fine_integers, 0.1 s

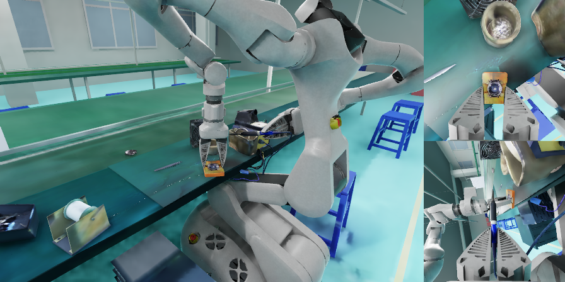R 96 46 152, 27 95 -18, -25 -11 -96, 15. L 230 185 32, 0 0 -100, -64 -77 0, 60. Camera -287 745 462, 62 -67 -40, -73 -69 1
9582,4617,15213,-16994,4279,-451,1452,22996,18514,3190,-29554,10600,-13,5952

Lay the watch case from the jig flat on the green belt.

9409,4311,15954,-16791,4209,-644,0,23057,18449,2868,-29557,10596,-56,6036
